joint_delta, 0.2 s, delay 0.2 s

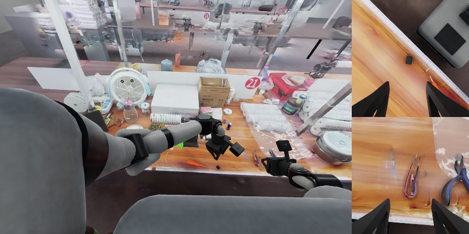R joints 45 46 36 -131 39 43 -11, 389 -390 94, 68 2 -73, 5 -100 1, 50. L joints -28 -1 -59 -74 -42 6 -79, 414 -162 93, -25 -23 -94, -67 75 0, 44. Torso joints 700. Base. Camera 69 61 689, 70 -2 -71, 1 -100 4

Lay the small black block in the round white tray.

R500500500500500500500501 L525437507650439379534501 B500500500
